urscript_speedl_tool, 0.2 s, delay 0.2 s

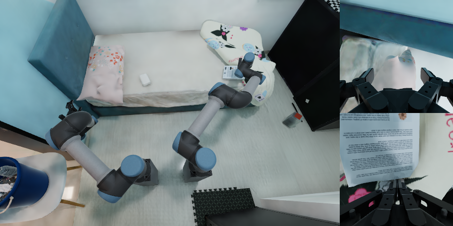R 707 1114 1037, 37 85 37, 19 -45 87, 1. L -819 1134 676, -14 26 96, -29 -93 21, 85. Camera 1231, -1 89 46, 100 1 0

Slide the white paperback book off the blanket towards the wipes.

speedl(in_tool([0.004, 0.004, -0.002, 0.01, 0.00, 0.01]), a=5) # right
rq_move(255) # right
speedl(in_tool([0.000, 0.000, 0.000, 0.00, 0.00, 0.00]), a=5) # left
rq_move(0) # left
